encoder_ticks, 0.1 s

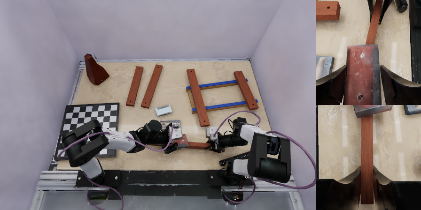R joints -13 76 22 -46 -55 -103, 148 -215 29, 8 82 -56, 100 -10 1, 20. L joints -60 96 33 35 20 12, 162 -70 65, 13 -89 -43, -99 -13 -3, 63. Camera -159 -1 963, 51 2 -86, 0 -100 -3
1901,2916,2303,1529,1421,878,20,1370,3135,2422,2447,2278,2188,63

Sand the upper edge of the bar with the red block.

1901,2916,2303,1529,1421,878,0,1341,3218,2523,2390,2273,2184,22
